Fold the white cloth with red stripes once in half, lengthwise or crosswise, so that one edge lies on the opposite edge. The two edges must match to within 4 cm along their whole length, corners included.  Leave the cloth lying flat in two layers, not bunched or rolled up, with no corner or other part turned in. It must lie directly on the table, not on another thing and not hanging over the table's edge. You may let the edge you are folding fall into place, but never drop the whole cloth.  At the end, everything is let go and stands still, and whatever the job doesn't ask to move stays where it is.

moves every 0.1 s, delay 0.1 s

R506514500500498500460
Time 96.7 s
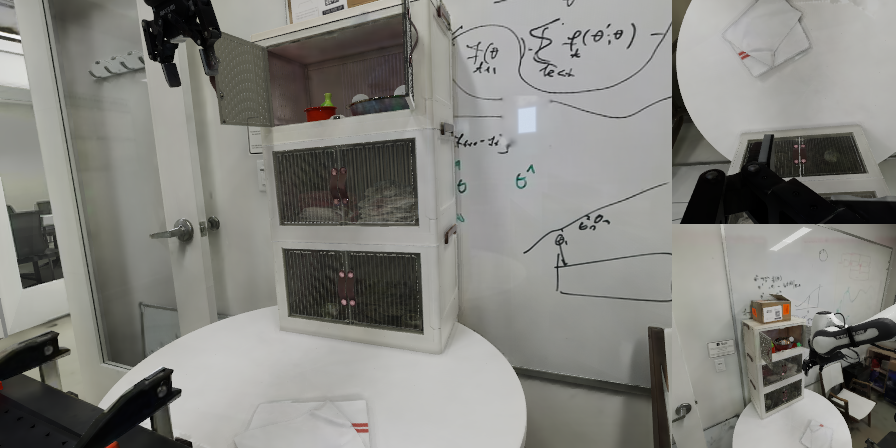C510 R451472407513598512416505554088e403384288

R513527499499496501460
R519539499499495501460
R518534499499495501460
R520536500499494500470
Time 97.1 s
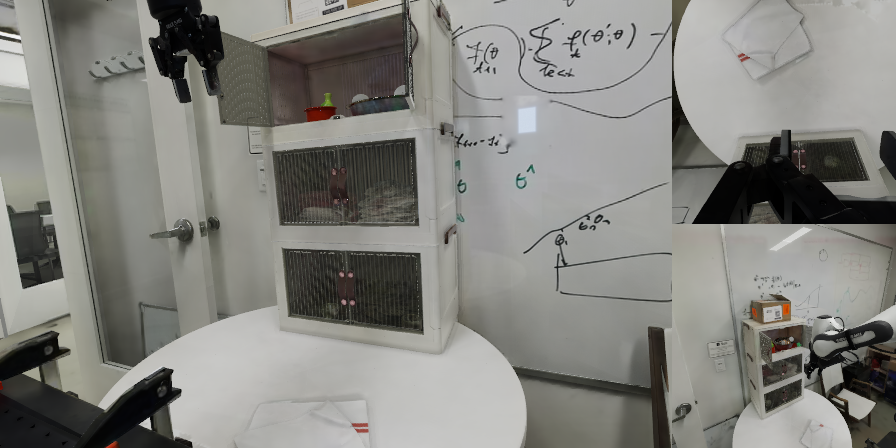C510 R453479407512599512415504552061e405383290

R520537501499493500479
R523541500499493500489
R519533500499494499500
R520534500499494499500
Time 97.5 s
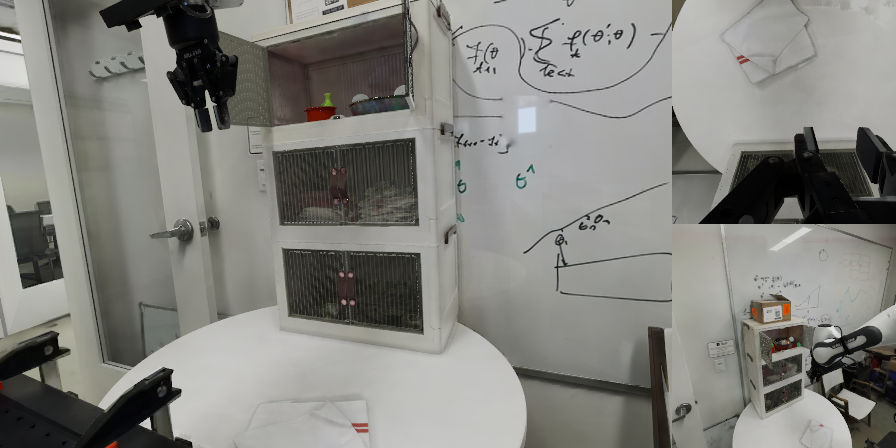C510 R458490406510599511412503548035e409382296

R521536500499493499500
R524540499499492499500
R521532499499494499500
R521535499499494499500
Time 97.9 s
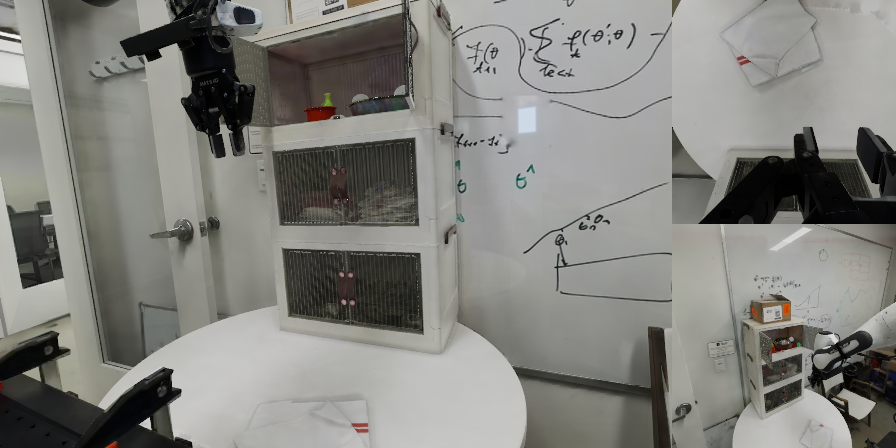C510 R462499406509599511410503544035e412382302

R522536500499493499500
R523541500498492499500
R520533499499494499500
R521535500499494499500
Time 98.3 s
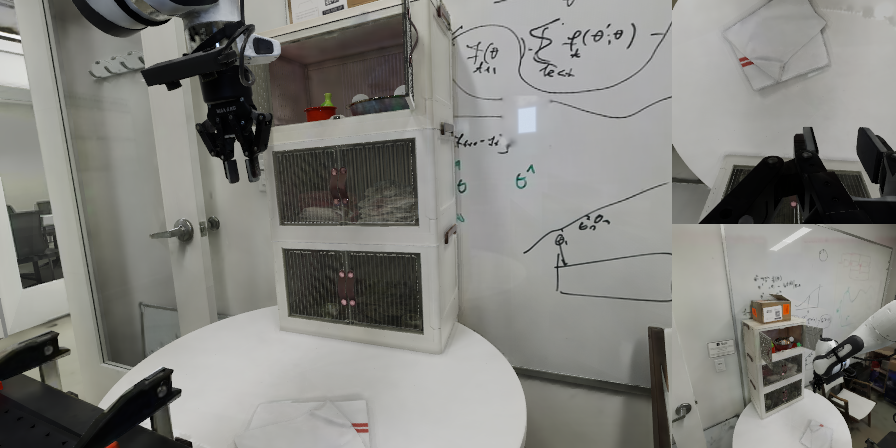C510 R467511406507599510408503539035e418383311

R522537501499493499500
R524541501499492500500
R521533502499494500500
R522535504499494500500
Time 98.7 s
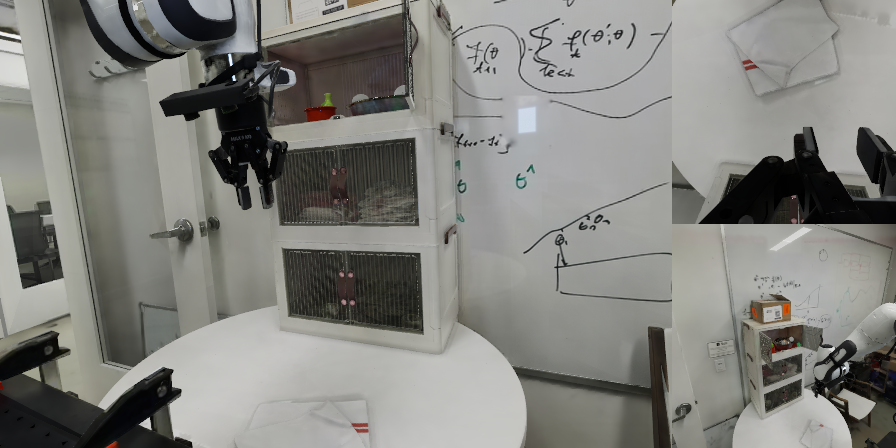C510 R472522404507599508406504534035e423385318

R522536506499494500500
R524540506499493500500
R520533505499494501500
R521536505499494501500
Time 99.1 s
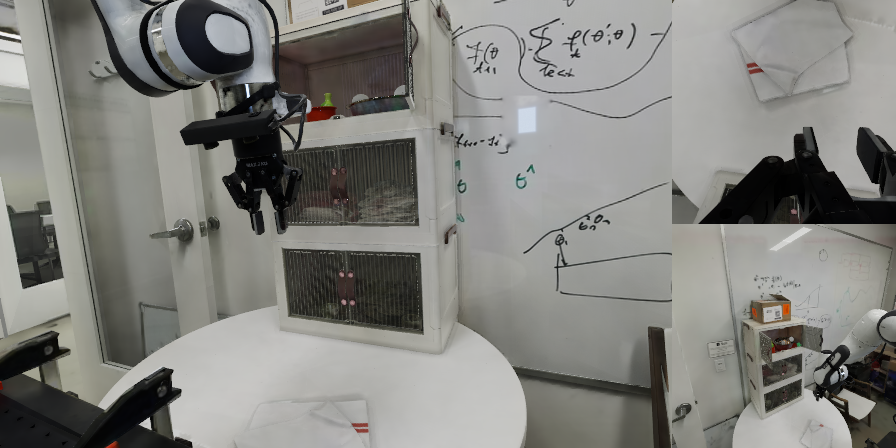C510 R476532404506600507404504529035e429389327

R522538506500494501500
R523542506500494501500
R519534506500495501500
R519536507500495501500
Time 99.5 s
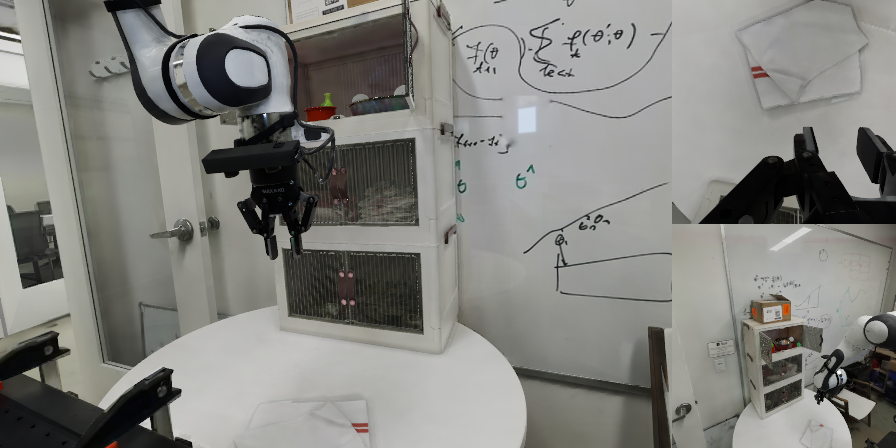C510 R481543403505600505403504524035e436394334

R520538508500494501500
R521542508500493501500
R518535507501495501500
R518538507501495501500
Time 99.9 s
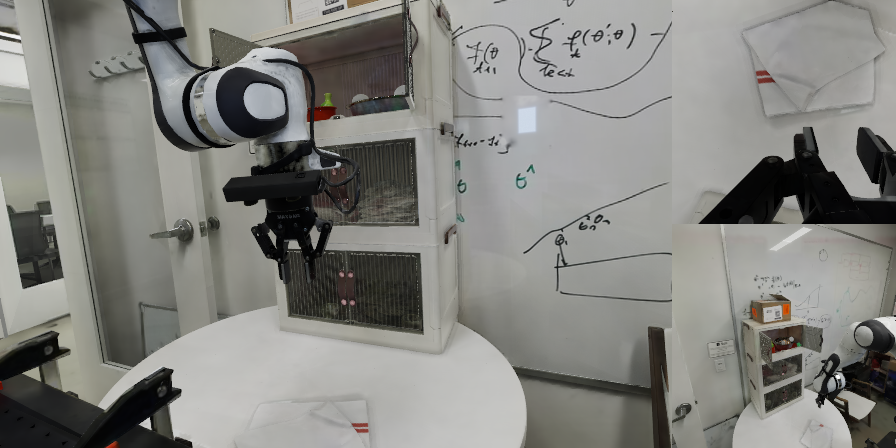C510 R485552403504600504402503520035e442399340

R519540507501494501500
R521544507500493501500
R518535507500494501500
R519538507500494501500
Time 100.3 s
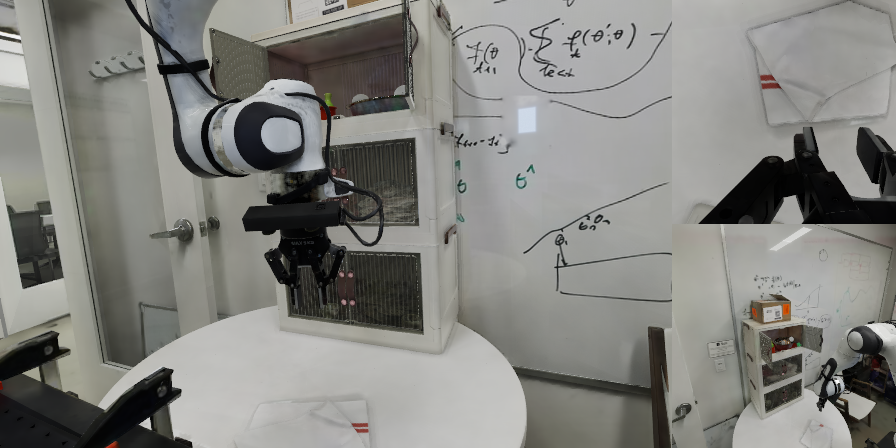C510 R489563402503600503401502515035e448407346

R519540508500494501500
R521544507500493500500
R518536507501494500500
R519539506501493500500
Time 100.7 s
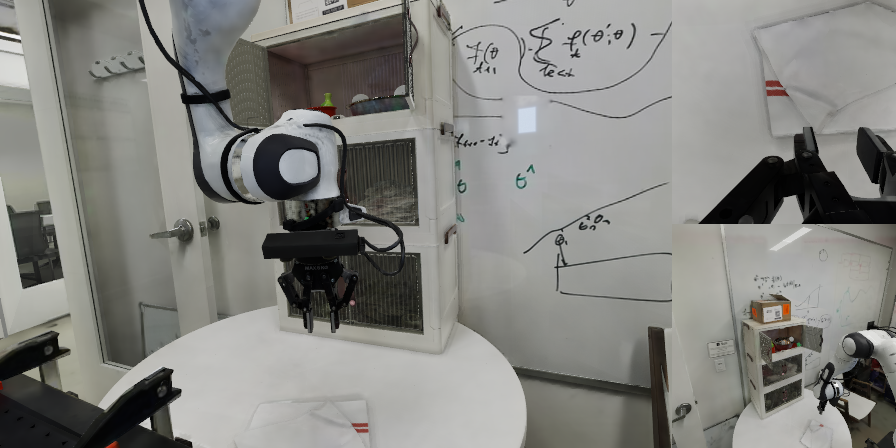C510 R493574402501600502401501511035e454416350

R519541506500493500500
R521545506500492500500
R518537507500493500500
R519539507500493500500
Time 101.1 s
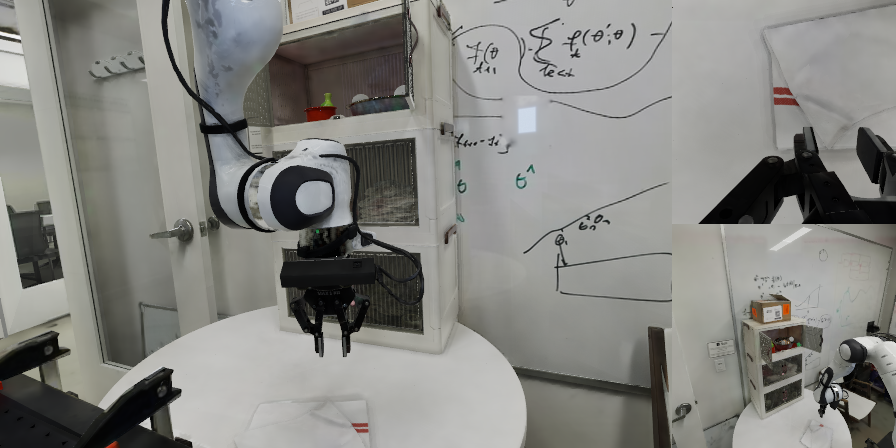C510 R498586402500600500400500506035e460426354

R520541507500493500500
R520544506500493500500
R518538505500494500500
R516535504500495500500
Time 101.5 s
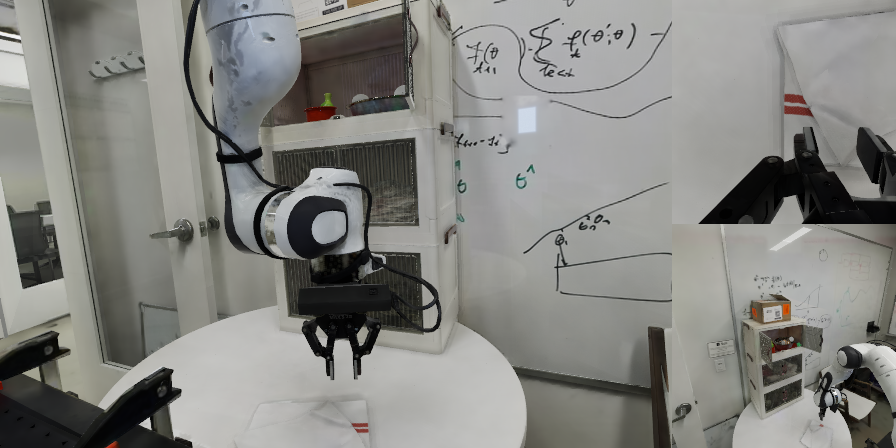C510 R502597402500600499400500501035e464436356

R515531505501496500500
R514526505501497500500
R512523505
R511519505
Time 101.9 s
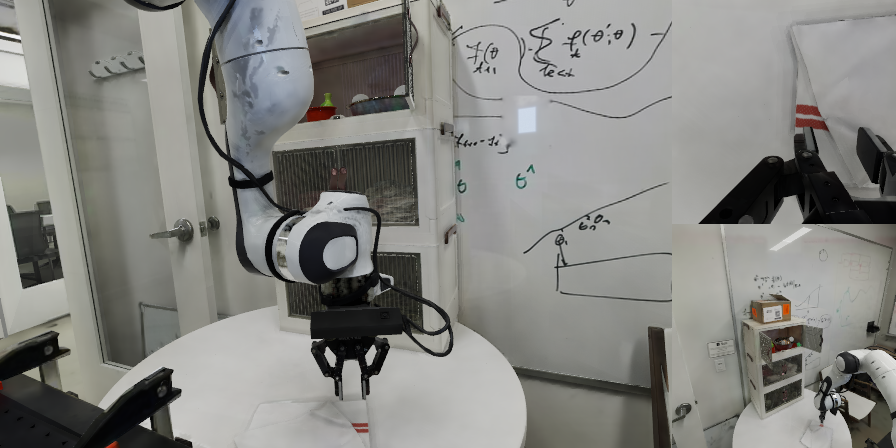C510 R504605402500600499400500499035e467444357

R509516505
R508513505
R507512504
R507512504
